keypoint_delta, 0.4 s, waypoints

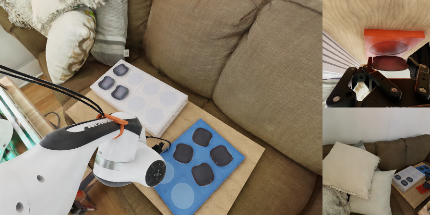R -258 652 240, -58 64 51, -67 -2 -74, 74. Camera 880, -9 86 50, 99 11 0

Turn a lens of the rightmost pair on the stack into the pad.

R502519498489515463541518524
